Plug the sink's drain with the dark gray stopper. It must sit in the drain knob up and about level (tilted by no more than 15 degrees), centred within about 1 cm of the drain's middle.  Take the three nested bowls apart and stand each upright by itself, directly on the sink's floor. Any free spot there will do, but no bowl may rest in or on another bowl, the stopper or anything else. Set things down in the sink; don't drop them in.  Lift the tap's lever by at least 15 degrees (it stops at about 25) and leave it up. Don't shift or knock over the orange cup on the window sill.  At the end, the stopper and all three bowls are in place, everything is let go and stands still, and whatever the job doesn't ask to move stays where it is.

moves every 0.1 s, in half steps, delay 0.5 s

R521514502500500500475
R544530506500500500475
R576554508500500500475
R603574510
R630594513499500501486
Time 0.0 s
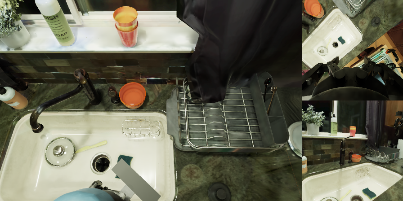C563 R484628244501600502575501434085

R647606513
R658614513497498503500
R664618514
R665622512
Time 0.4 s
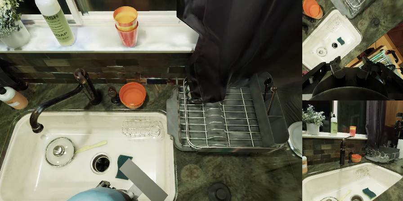C563 R489631244502600503576501434067

R667622514
R667624514
R668624512497500503500
R667624511
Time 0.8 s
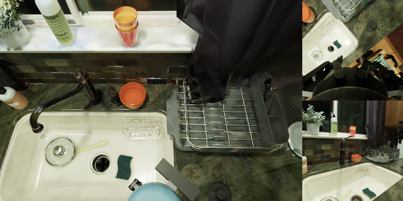C563 R506642247501600502576500435060

R667622511
R657618509496498501500
R648612509
R631600508
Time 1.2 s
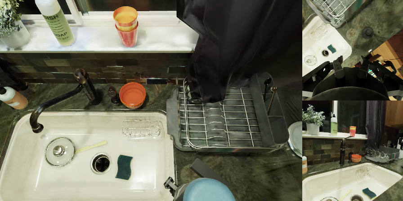C563 R526656249501600502576500435060

R617588508
R596574506
R579560505
R555542503
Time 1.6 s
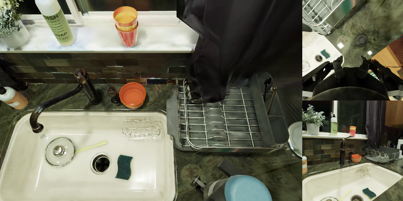C563 R546670251500600501576500435060

R534528501
R518516499
R510510499
R504506499
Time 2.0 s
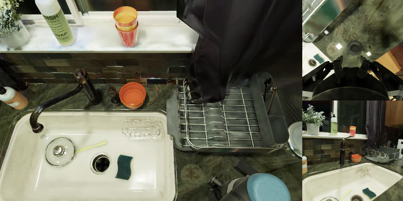C563 R560681252500600500577500436060

R501504499
hold
hold
hold
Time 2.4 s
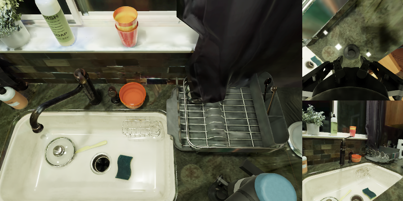C563 R565684252500600500577500436060

hold
R497522500
R496546501
R494564503
R493578501
R493572501
R493564501
R493546501
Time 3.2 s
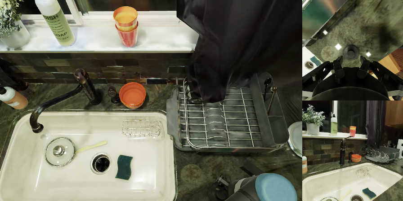C563 R566686252500600500577500436060

R493530501
R494518500
R494510500
R496506501
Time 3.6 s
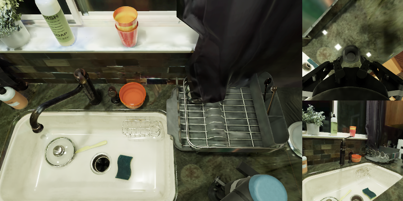C563 R566694252501600500577499436060

R496504501
R496502501
hold
hold
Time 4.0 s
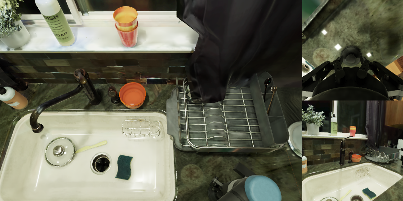C563 R566698252501600500577499436060

hold
R500498500500500500460
R501498499500500500460
R501498499500500500460
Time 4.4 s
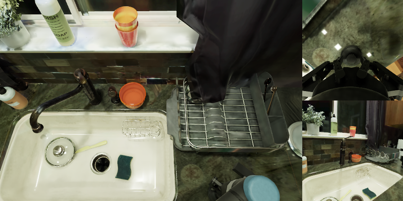C563 R565699253500600500577500436060

hold
R503498500500500500460
R503498500500500500466
R503498500500500500467
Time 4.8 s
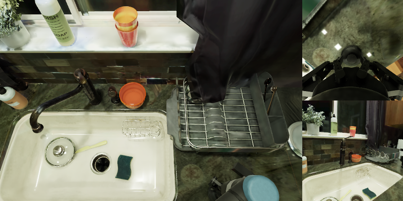C563 R565699253500600500577500436060

R503498500500500500467
R503498500500500500467
hold
hold
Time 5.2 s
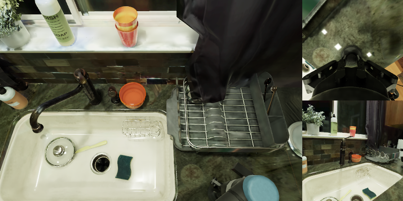C563 R565699253500600500577500436033

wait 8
R499472501500498500490
R499444501500496500490
R474412508500484500490
R449388513501474499490
R403390525501462499490
R365398534501456499490
R336440542500450500490
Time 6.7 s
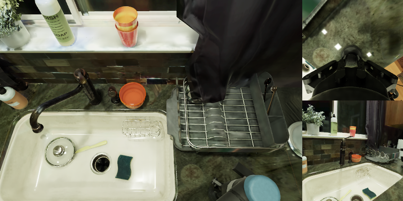C563 R565698253500600499577500436033

R315478545500448500490
R306520545500448500490
R303550545500446500490
R305570543500446500490
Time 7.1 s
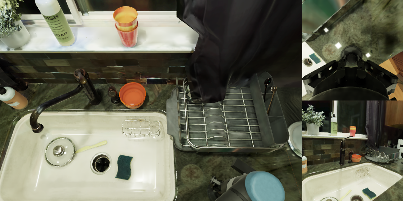C563 R560686254500600500582500443033

R308584544500446500490
R309594542500446500490
R311602541500446500490
R313606541500446500490
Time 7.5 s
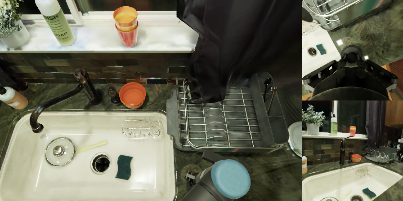C563 R539682259500600500592500461033

R315610539500446500490
R316614538499448501490
R316616538499448501490
R318616537499448501490
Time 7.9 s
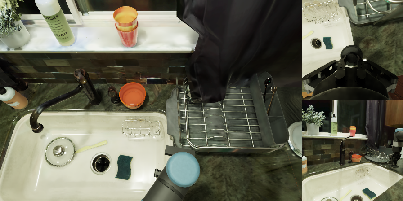C563 R517691265501600500599499483033

R318618537499446501490
R318618537500446500490
R318616537500446500490
R326612537500448500490
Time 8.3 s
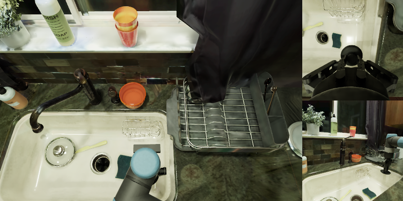C563 R495704271501600500600499505033

R333606536500452500490
R352596532500456500490
R368586528500462500490
R393572524500468500490
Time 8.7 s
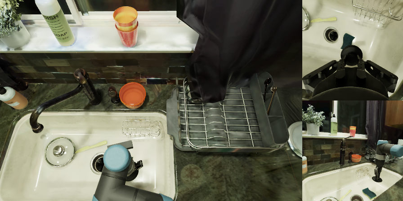C563 R473717276500600500596500527033

R412560520500474500490
R440542512500482500490
R462526509500488500490
R479516504500494500490
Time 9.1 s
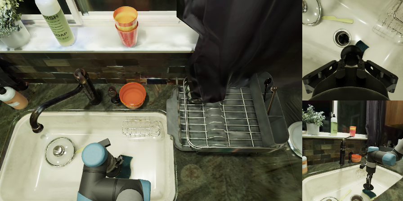C563 R454730280500600500589500546033

R487508501
R494506500
R496504498
hold
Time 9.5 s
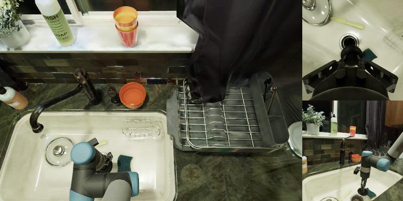C563 R443737283500600500583500555033

hold
hold
hold
hold
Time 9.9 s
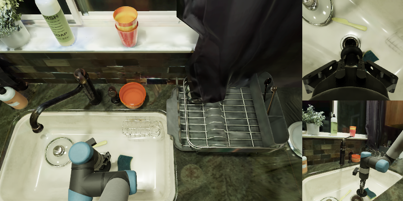C563 R441739283500600500582500557033

R488518511
R477536522
R466560531
R459576538
R465582533
R474584527
R484572518
R491558511
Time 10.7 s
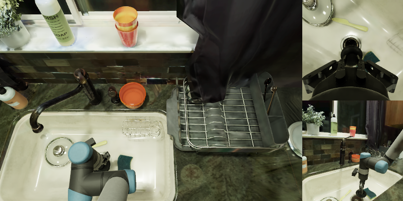C563 R439741284500600500582500557033

R494540505
R497524503
R499512501
R499506501
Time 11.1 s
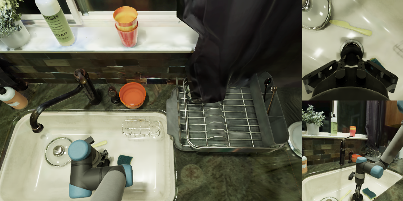C563 R435750288500600500582500557033

hold
hold
R501500501500500500514
R501500501500500500512
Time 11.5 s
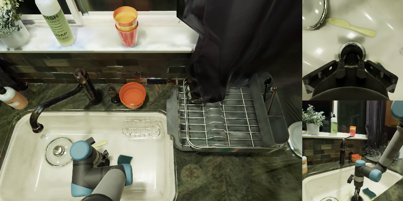C563 R434756289500600500582500557033

R500500500500500500512
R500500500500500500512
R500498500500500500512
R500498500
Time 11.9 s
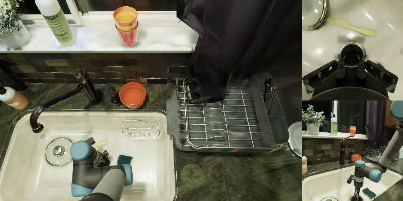C563 R434756289500600500582500557033

hold
hold
R500472500
R500444500
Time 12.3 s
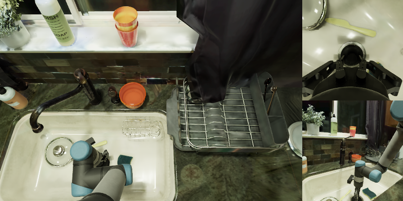C563 R434756289500600500582500557045

R500402500500488500500
R500370500500476500500
R511340506500460500500
R524322513500446500500
R549320528500438500500
R572322545500434500500
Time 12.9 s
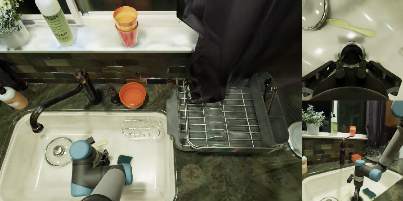C563 R434754289500600500582500557045

R594332562500432500500
R611340574500430500500
R622350583500430500500
R630358589500428500500
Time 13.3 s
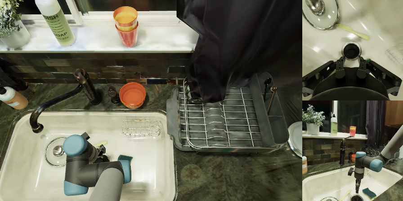C563 R435736290500600500573500568045

R633364595500428500500
R634368599500428500500
R631372610501430501500
R625374619501430501500
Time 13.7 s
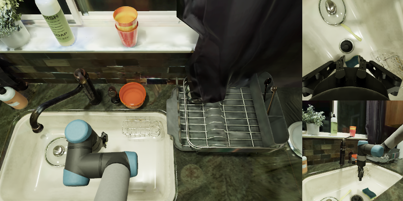C563 R445716297500600500551500586045

R610384635501430501500
R599396649500430500500
R577416655500432500500
R560434660500436500500
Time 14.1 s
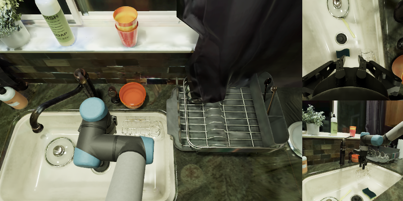C563 R460700308500600499523501597045

R541458648500444500500
R525474638500450500500
R513490614500460500500
R504502595500466500500
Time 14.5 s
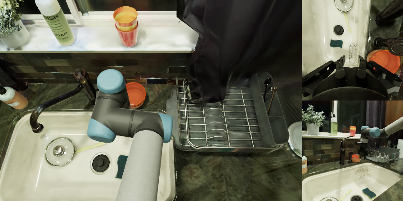C563 R474686324500600500493500600045

R501506565500476500500
R499506540500486500500
R499506523500492500500
R498504510
